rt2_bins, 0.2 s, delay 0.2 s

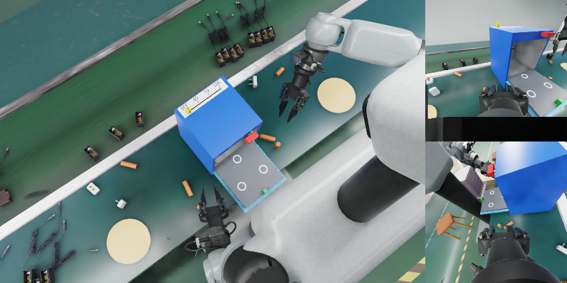R 273 -201 157, -34 50 -80, 94 10 -34, 36. L 225 147 108, 76 -36 -55, -40 -91 4, 35. Camera 89 247 1242, 22 -18 -96, -58 -81 1

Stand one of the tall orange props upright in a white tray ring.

0 128 128 128 128 128 128 152 127 139 114 132 132 142 153
